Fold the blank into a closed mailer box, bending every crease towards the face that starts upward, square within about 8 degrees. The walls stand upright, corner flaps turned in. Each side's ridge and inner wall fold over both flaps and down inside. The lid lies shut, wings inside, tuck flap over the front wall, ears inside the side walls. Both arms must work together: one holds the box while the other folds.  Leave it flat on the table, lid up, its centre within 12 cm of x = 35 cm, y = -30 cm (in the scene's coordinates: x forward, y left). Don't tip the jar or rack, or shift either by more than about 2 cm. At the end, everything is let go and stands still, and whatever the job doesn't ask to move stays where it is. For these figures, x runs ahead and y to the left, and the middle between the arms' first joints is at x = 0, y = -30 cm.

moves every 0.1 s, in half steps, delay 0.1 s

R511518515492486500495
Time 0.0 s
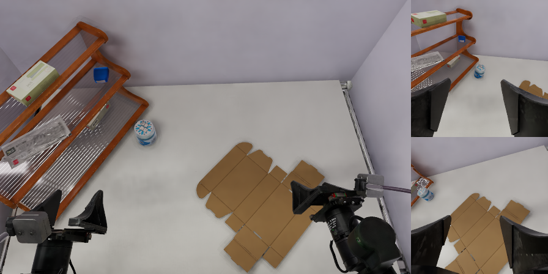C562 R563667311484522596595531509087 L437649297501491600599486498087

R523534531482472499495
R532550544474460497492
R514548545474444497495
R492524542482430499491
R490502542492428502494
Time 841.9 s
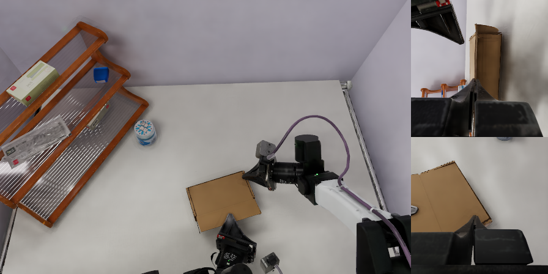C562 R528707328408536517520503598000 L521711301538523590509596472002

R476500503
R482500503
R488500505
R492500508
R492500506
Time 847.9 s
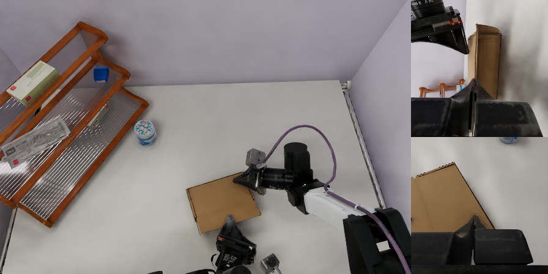C562 R522712326408534518519498598000 L521713300538522590510595472002

hold
L500500500500500500515
L500500500500500500515
L500500500500500500512
hold
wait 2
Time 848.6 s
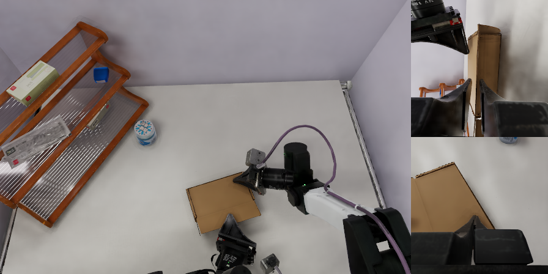C562 R522712326408534518519498598000 L521713300538522590510595472016

hold
hold
hold
hold
hold
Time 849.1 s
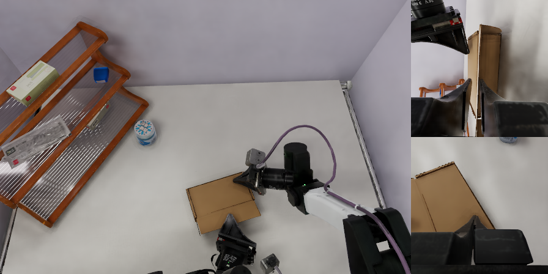C562 R522712326408534519519498598000 L521713300538522590510595472016

R500500500 L495496488
R500502500 L489494473
L484490463
L482482459
L482468463
L482462465502496494500
L480464465502496496500
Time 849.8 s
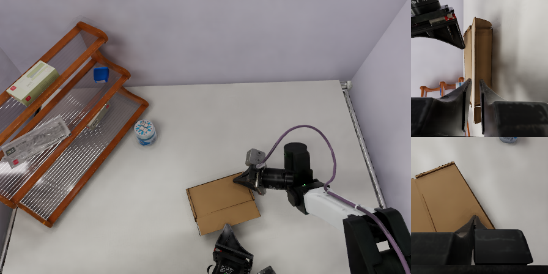C562 R522712326408534519519498598000 L519714293539523589508595471016

L478472463
L477474475497486488500
L481472487495478476500
L482468499494470466500
L488462503492468458500
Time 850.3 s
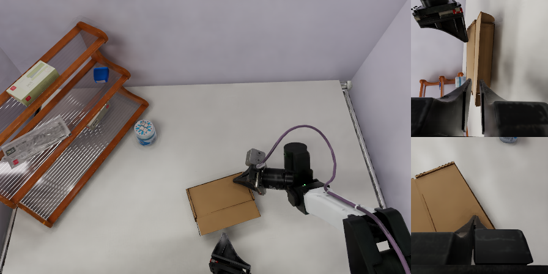C562 R522712326408534519519498598000 L516711287536522590514595471016

L496454502492466454495
L498450500492466450495
L496450500494466452495
L492456500494466454500
L490458500492466456500
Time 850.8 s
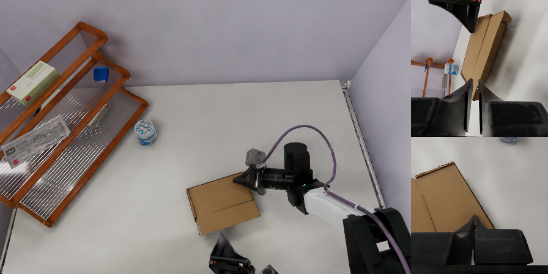C562 R522712326408534519519498598000 L515708287524520595542586471011

L490458500492466454500
L488462501490472452500
L482468505488478451500
L478476509486484451500
L480478509484488449500
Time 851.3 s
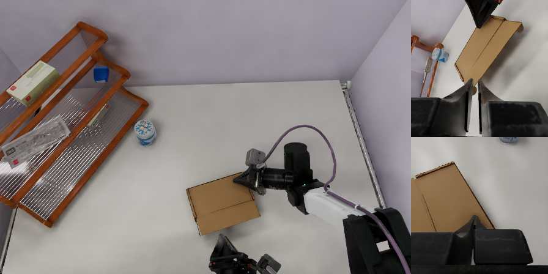C562 R522712326408534519519498598000 L515705286515521597567569474010

L479484513482492447500
L477494513480494449500
L479500511478496451500
L486500509478498449500
L488498507478498449500
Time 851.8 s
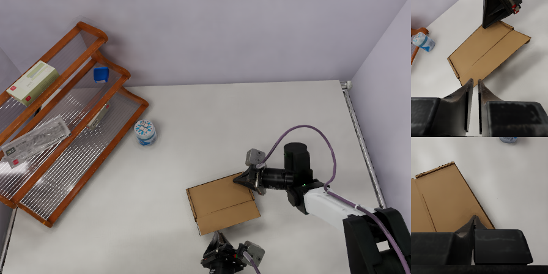C562 R522712326408534519519498598000 L511704288516525595586543474010

L490496508480498449500
L494494508480498447500
L496494508480498445500
L494492508481498443500
L496490508481500443500
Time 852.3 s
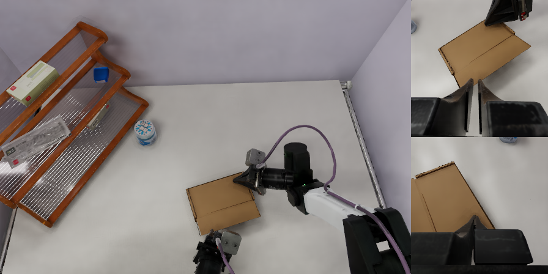C562 R522712326408534519519498598000 L508705289521531593595514474010

L498488508481500443500
L500488508481500443500
L500488508481500443495
L500490506483500443495
L504488504488502457495
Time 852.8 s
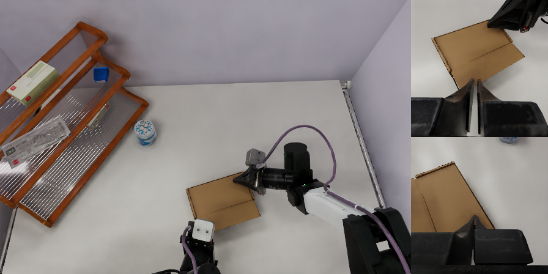C562 R522712326408534519519498598000 L506706291528533590596482478004

L510486500491502470500
L512482499497504482500
L508484500499504488500
L504484502498502492500
L502486502500502494500
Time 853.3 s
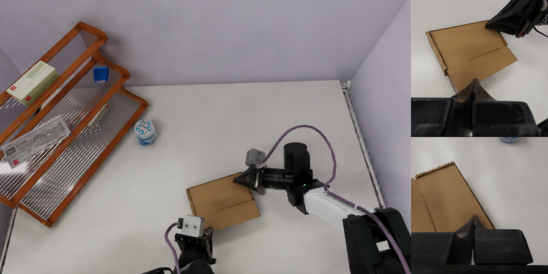C562 R522712326408534519519498598000 L506706291532533589592468479000

L500490502
L500496500
hold
hold
hold
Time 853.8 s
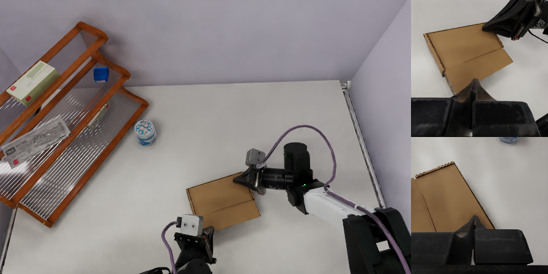C562 R522712326408534519519498598000 L507704291533532589591465478000

hold
L496506506
L493512512500502502500
L491518518500504502500
L493522518500506502500
L495524516502508502500
L499528514502510504500
L502530508502508506500
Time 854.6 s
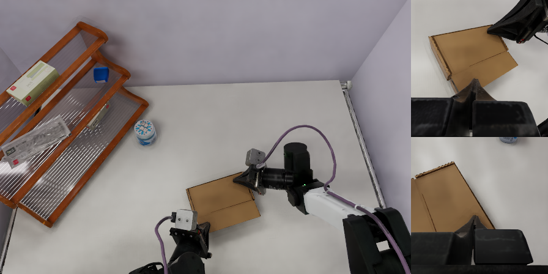C562 R522712326408534519519498598000 L504706295534532588590463478000

L506526502502506506500
L510524498502506504500
L508524496
L506524496500504504500
L506524496500504506500
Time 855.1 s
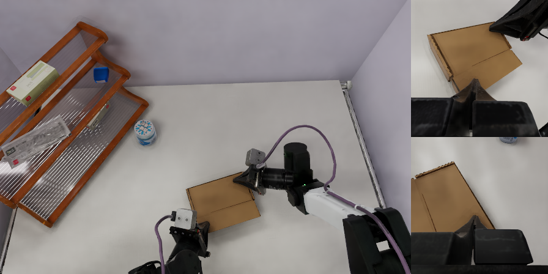C562 R522712326408534519519498598000 L504709295536532588590463476000

L506520496
L506522496
L504524496500502506500
L504524496500502506500
L502524496500502506500
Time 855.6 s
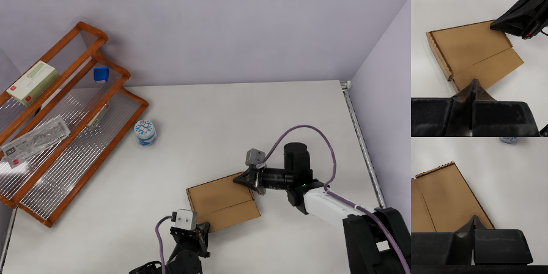C562 R522712326408534519519498598000 L504711295536532588590463476000

L502522498
L502522498
L504522498
L502520498500502506500
L502518498500502506500
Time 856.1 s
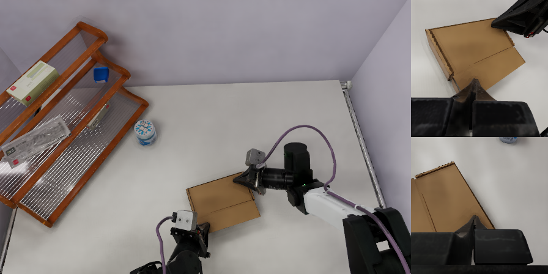C562 R522712326408534519519498598000 L504713295536532588590463476000

L502514496500502506500
L502514496500502506500
L502516496500502506500
L500514498500502506500
L500510498
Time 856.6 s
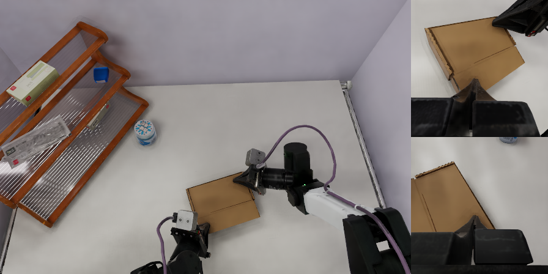C562 R522712326408534519519498598000 L504714295536532588590464476000

hold
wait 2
L500500498
L500500496
L502500494
L502498492502498500500
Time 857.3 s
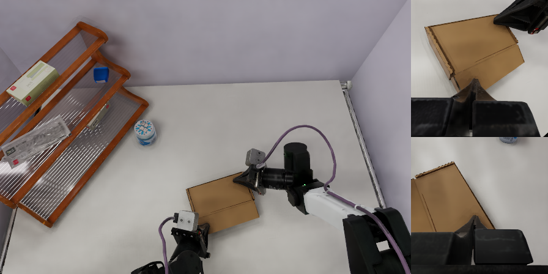C562 R522712326408534519519498598000 L504715295536532588591466476000

L500500494
L498502500
L494504506
L494504508
L492504508
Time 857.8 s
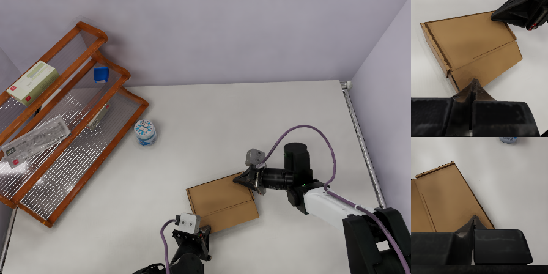C562 R522712326408534519519498598000 L505715294537532587590466474000

L494504508
L494502506
L496500506
L494496506
L494498506
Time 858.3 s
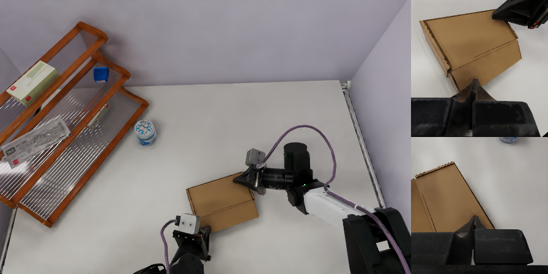C562 R522712326408534519519498598000 L505716294537532587590466474000

L494498506
L494498506
L494498504
L496498504
L496498504
hold
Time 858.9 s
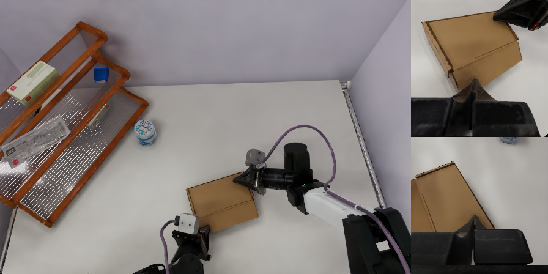C562 R522712326408534519519498598000 L505716294536532588591466475000

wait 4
L500502500
L500504502
L500506504500498498500
L498506504
L498510504
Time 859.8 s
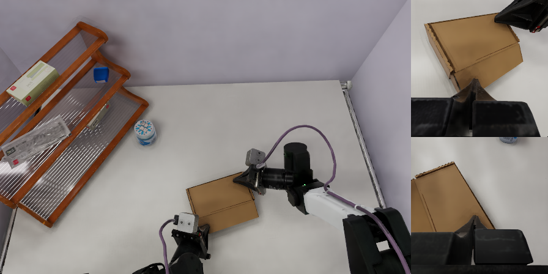C562 R522712326408534519519498598000 L504716295535531588591466476000

L498510504
L500510506
L500510506
L500508504
L502504500
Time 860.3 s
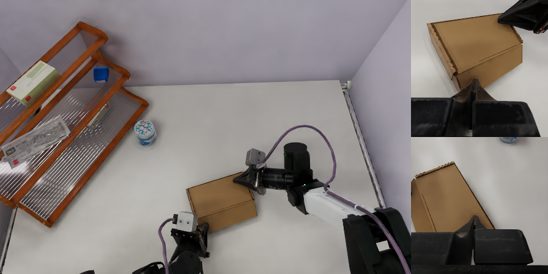C562 R522712326408534519519498598000 L503717296534531589591465477000

L504504498
L506504496
L504504496
L504504496
L504504496
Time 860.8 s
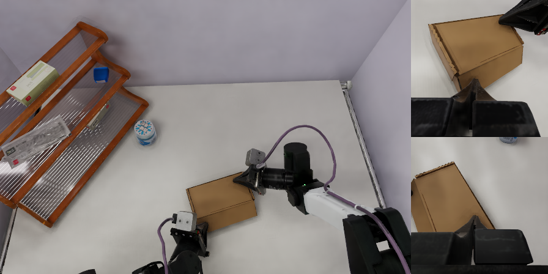C562 R522712326408534519519498598000 L503717297534531589591465478000

L504504496
L504502496
L504502498
hold
hold
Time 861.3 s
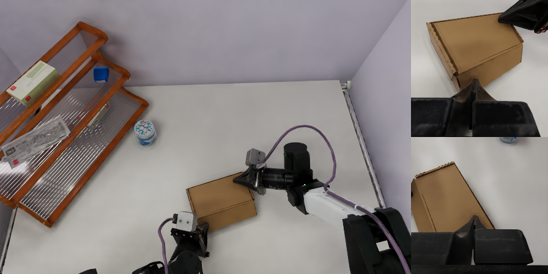C562 R522712326408534519519498598000 L504718296535531588591465477000

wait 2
R500494500498500498500
R502488500496500496500
R502482502492500496500
R504476502492500494500
R526472501496496498500
